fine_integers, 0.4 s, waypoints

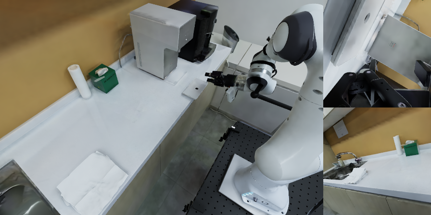R 434 -384 103, 97 6 -24, 19 46 87, 60. Camera 219 390 738, 37 -51 -78, -81 -58 0
43358,-38353,10343,9477,16388,8149,5965

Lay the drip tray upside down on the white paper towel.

39753,-39608,7537,11575,13417,11320,5975
